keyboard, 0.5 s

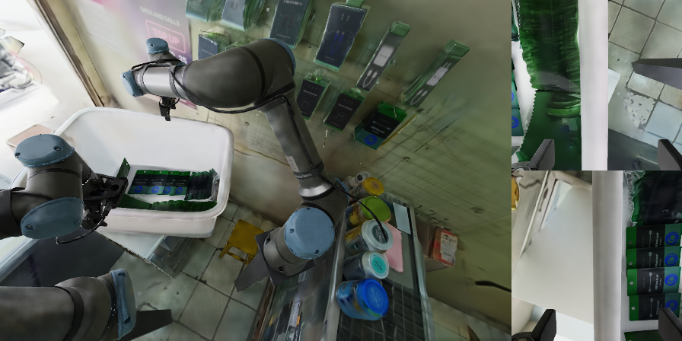R -300 649 760, 0 100 0, -2 0 -100, 88. L -358 650 251, 0 100 0, -1 0 -100, 87. Camera 663, 15 80 59, 98 -19 0

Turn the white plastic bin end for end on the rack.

R> d1 f16 s1 L> d2 f18 w3
